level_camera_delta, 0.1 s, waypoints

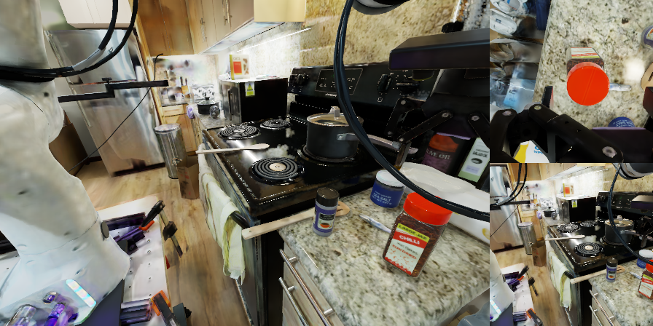R 271 159 240, -1 100 -1, -56 0 83, 88. Camera 356, -3 45 89, 100 7 0

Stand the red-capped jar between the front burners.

R508501500500499499500
